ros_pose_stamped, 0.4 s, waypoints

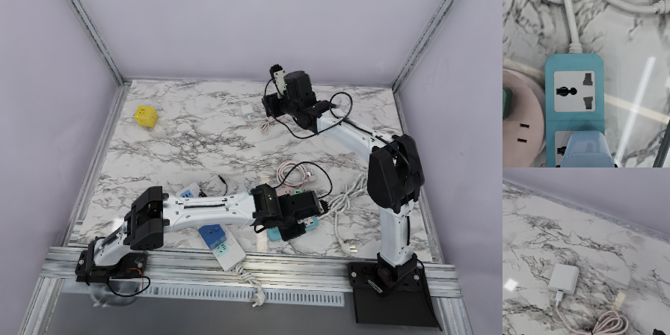R 519 -68 176, 72 43 -54, 48 -88 -5, 71. L 127 -141 81, 15 -39 -91, -94 -35 -1, 26. Camera -114 -29 872, 47 3 -88, 4 -100 -1
right_pose: {position: {x: 0.5194, y: -0.0680, z: 0.1756}, orientation: {x: -0.854, y: -0.206, z: -0.457, w: 0.140}}
right_gripper: {position: 0.0707}
left_pose: {position: {x: 0.1268, y: -0.1413, z: 0.0815}, orientation: {x: 0.802, y: -0.559, z: 0.174, w: 0.118}}
left_gripper: {position: 0.0264}

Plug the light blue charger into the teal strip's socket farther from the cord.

right_pose: {position: {x: 0.5194, y: -0.0679, z: 0.1756}, orientation: {x: -0.854, y: -0.206, z: -0.457, w: 0.140}}
right_gripper: {position: 0.0708}
left_pose: {position: {x: 0.1229, y: -0.1298, z: 0.0542}, orientation: {x: 0.807, y: -0.565, z: 0.147, w: 0.092}}
left_gripper: {position: 0.0000}
